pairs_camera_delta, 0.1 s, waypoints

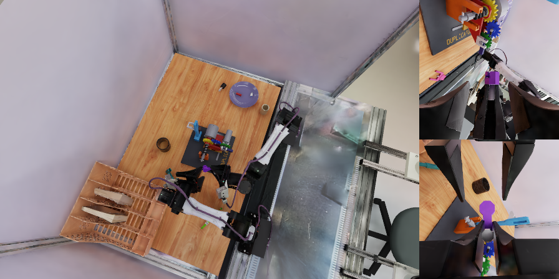R 12 142 1158, -96 -11 26, -9 -75 -66, 14. L -45 159 1155, 28 -64 72, -11 -77 -63, 59. Camera 1349, 0 -30 -95

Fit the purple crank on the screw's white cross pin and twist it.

R: position x=+0 y=+0 z=-1 grip=-14 | L: position x=+11 y=-10 z=+2 rotation rx=+1.0 ry=-0.8 rz=+0.8 grip=-1
